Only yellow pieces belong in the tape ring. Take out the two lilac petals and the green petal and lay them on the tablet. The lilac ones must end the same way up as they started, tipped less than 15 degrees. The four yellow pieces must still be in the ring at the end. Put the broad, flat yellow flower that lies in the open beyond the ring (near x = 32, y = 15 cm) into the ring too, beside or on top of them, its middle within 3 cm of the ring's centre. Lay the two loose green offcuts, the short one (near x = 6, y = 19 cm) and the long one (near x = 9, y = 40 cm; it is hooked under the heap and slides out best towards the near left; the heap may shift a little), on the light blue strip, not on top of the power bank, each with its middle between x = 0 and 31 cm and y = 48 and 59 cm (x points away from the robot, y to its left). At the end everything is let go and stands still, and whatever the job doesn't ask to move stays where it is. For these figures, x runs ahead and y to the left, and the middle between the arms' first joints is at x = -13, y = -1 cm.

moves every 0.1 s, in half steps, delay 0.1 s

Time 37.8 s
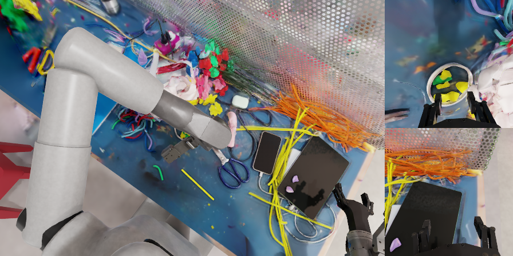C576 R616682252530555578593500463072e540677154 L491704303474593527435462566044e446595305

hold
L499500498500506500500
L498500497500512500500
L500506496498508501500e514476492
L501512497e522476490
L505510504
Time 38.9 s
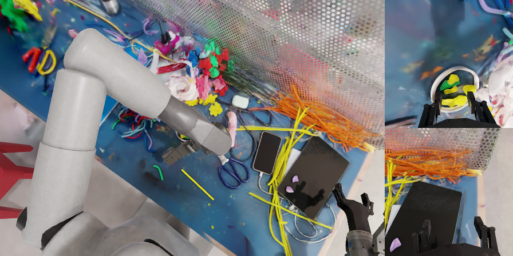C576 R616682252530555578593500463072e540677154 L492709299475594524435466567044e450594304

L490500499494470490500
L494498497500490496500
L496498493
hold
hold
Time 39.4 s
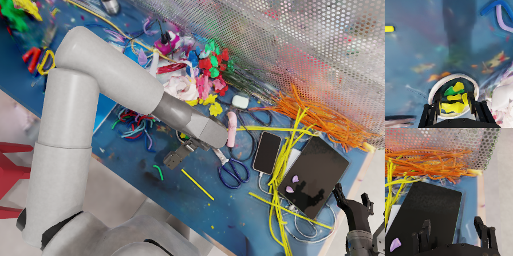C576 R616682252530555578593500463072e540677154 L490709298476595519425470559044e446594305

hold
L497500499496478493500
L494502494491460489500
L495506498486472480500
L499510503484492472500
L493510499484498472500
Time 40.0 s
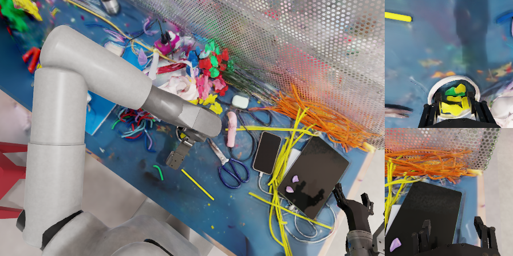C576 R616682252530555578593500463072e540677154 L490710298488599507413486547044e436596306

L493508499485498474500e399540500
L496504500489510485500e427542500
L498504497492522493500
L505502502498528497500
L504502507500526500500
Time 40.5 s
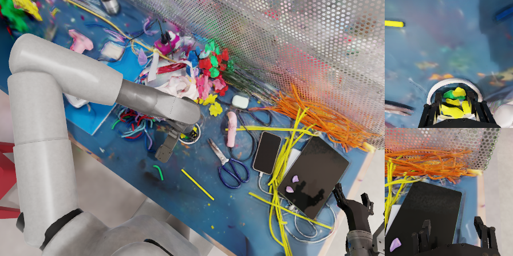C576 R616682252530555578593500463072e540677154 L490711299500600500419500559044e421601307

L503500505500526500500
L506500506500528500500e494518501
L504500502500516500500e494520501
hold
hold
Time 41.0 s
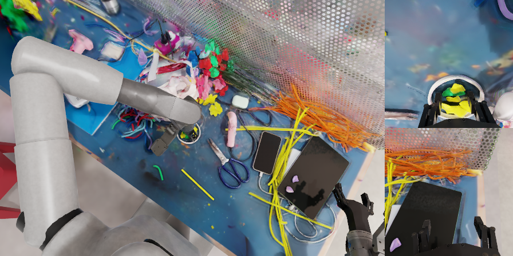C576 R616682252530555578593500463072e540677154 L491711299500600500431500572044e421603307

hold
hold
L500500500500500500485
L500500500500500500485
L498500501500500500489
L498500501500500500493
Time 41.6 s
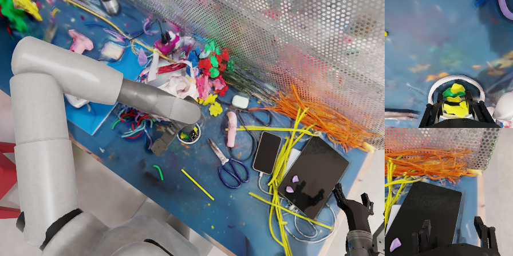C576 R616682252530555578593500463072e540677154 L490711299500600500430500572036e421603307

L500500500500500500493
L500500500498500501493
L503496501
L505490504
L504484502
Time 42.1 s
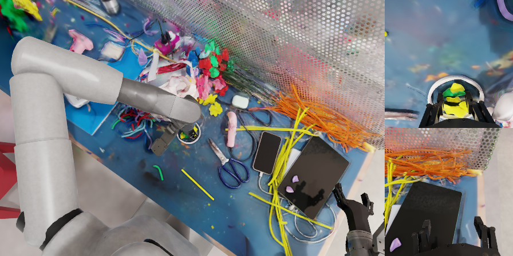C576 R616682252530555578593500463072e540677154 L490711299500600499430500572036e421603307

L504482502
L503480501
L503478501
L504470500
L505466497
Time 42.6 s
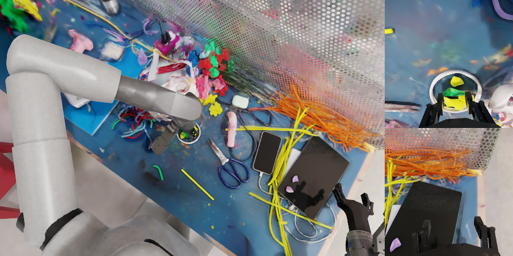C576 R616682252530555578593500463072e540677154 L491706299500600499430500572036e420601306

L504478500
L503492501
hold
hold
L528480480500494496490
L554462462501488493490
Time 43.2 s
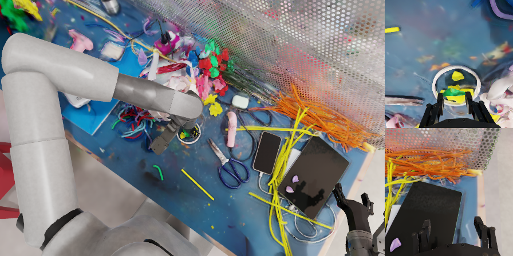C576 R616682252530555578593500463072e540677154 L492703299500600499429501571036e421599306

L598460449500478484490
L622468444496468477490
L633474443493466476490
L633476447493466479490
L636476453491468480490
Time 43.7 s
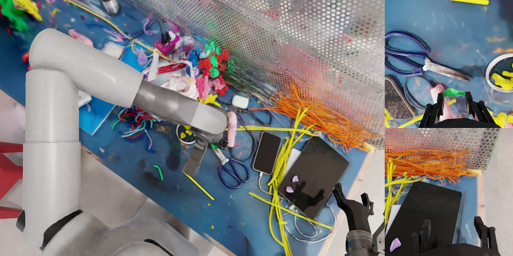C576 R616682252530555578593500463072e540677154 L522694285518598498413517547036e437599307

L637476454489468481490
L638478459489468481490
L639478458489468481490e590542481
L640490462488470486490e597552472
L641504461485470490490
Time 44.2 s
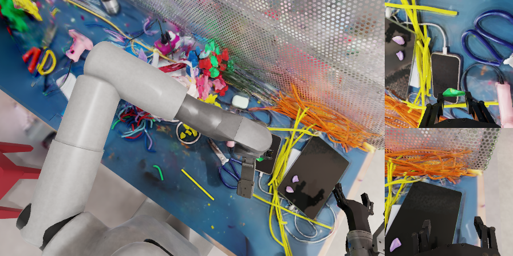C576 R616682252530555578593500463072e540677154 L556689275534594497408534518036e460606302

L642522470487472494490
L640534476488474495490
L621546482489476497490
L601554484492480498490
L561554486496488500490e550554442
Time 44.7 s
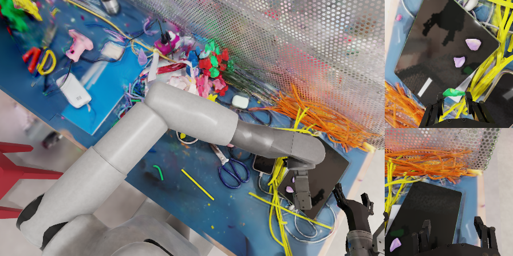C576 R616682252530555578593500463072e540677154 L588697270539592496408539495036e482618289

L530550488e522566462
L508530491
L501514486494498501490
L502502492
L502502495e503492501
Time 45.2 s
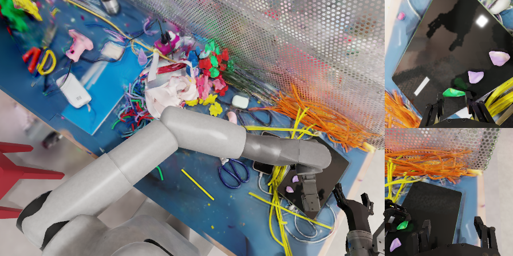C576 R616682252530555578593500463072e540677154 L592703269539592497408539492036e487627282

L500502496e503488501
Le503486501
hold
hold
hold
